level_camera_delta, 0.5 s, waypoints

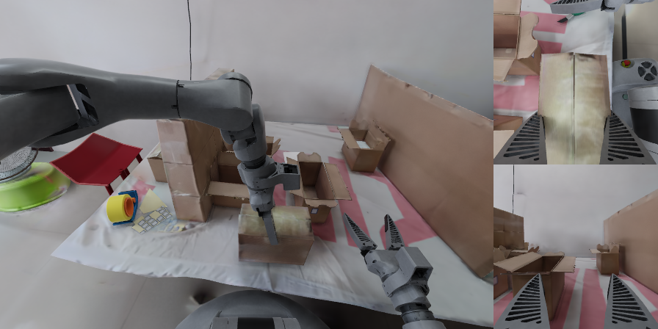R 376 510 387, 4 0 100, 100 1 -4, 119. L 84 506 362, 26 97 -1, -7 0 -100, 111. Base. Camera 669, 0 62 79, 100 -1 0

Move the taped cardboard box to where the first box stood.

R515495499500500500501 L524502497499497500459 B500500500
